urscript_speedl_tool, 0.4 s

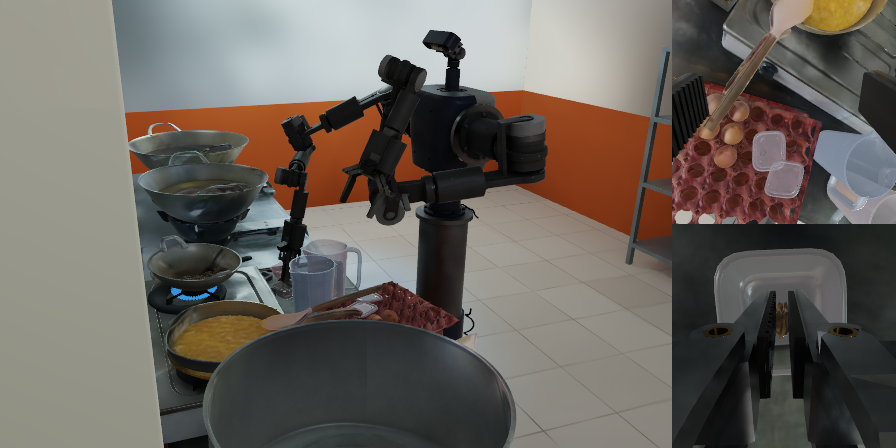R -170 882 1891, -19 97 -15, -64 -1 76, 7. L 46 474 1396, -42 89 -15, -75 -25 61, 75. Camera 950, 0 34 94, 100 0 0

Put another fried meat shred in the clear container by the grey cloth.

speedl(in_tool([-0.006, 0.004, 0.042, 0.00, 0.00, 0.00]), a=5) # right
rq_move(237) # right
speedl(in_tool([0.000, 0.000, 0.000, 0.00, 0.00, 0.00]), a=5) # left
rq_move(0) # left
